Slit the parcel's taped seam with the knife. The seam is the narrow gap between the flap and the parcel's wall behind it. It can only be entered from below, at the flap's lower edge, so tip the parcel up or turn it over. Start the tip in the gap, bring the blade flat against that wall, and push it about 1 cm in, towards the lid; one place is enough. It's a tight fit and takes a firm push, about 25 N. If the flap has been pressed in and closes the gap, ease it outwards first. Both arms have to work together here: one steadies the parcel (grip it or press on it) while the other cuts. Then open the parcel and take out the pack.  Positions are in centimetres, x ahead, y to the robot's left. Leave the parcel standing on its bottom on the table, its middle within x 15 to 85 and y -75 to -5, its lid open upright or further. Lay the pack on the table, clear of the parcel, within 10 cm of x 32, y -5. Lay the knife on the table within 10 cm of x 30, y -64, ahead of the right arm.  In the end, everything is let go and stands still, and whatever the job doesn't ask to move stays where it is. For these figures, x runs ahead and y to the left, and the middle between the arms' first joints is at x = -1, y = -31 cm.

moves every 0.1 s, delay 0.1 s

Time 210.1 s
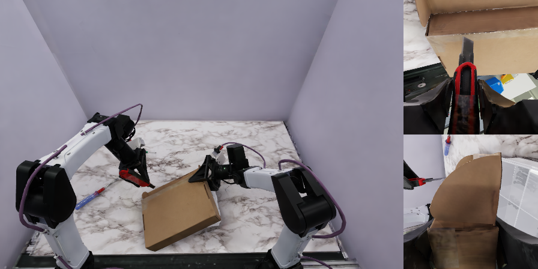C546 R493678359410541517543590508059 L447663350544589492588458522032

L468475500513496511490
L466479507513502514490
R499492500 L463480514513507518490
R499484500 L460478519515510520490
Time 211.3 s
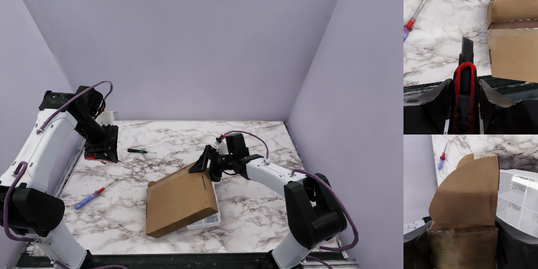C546 R494668364420552528556582508059 L422643359516596523599484499032

R477420497517491513490 L458494516512497511490
R478425496515491514490 L464494516512497509490
R479430493514490516490 L473494512510497508490
R480430492514490516490 L476493511511498507490
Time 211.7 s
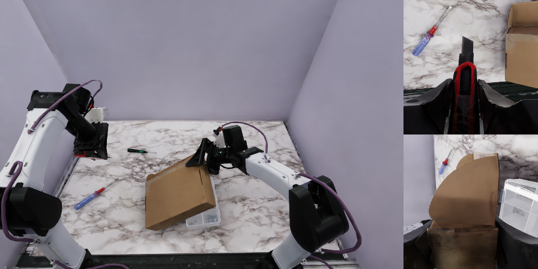C546 R492661367421553533559579515059 L413642362510595528599489501032

R477424493518489515490 L466494513514495507490
R477425493517489515490 L469495512513495507490
R478428492515489516490 L475495510511496506490
R478425492517489516490 L472493513514495506490
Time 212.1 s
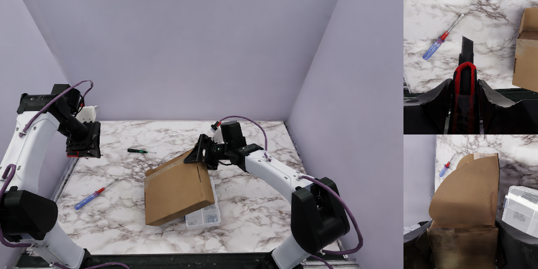C546 R490655368422551536560576523059 L405641363506593536600492504032

R480431490515490516490 L477495512512496506490
R479432489514489517490 L480496510510497505490
R479430489514489517490 L480494511511496505490
R476423490519488515490 L469495512515494506490
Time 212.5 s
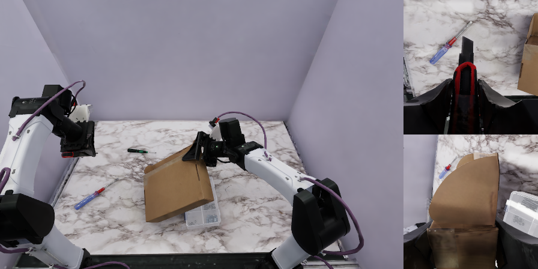C546 R490654369423551538562574527059 L402641364504592540600493505032

R476423490519488516490 L471496509513494505490
R478428489517489517490 L477494509512495505490
R477427488518488516490 L473491512515494505490
R479431488516489516490 L478494512513495504490
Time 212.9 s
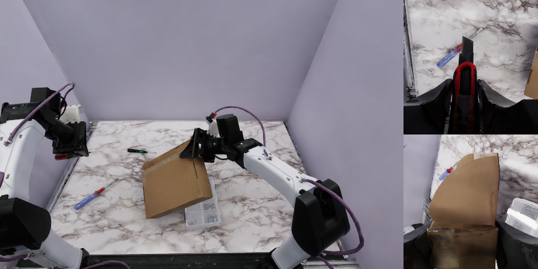C546 R488649370423550540563570534059 L395642365500588547599495510032

R479431487515489517490 L482496509511496504490
R480431487515489517490 L483493510511497504490
R477427487519488515490 L474493510515495505490
R477427487518488516490 L475494508513495505490
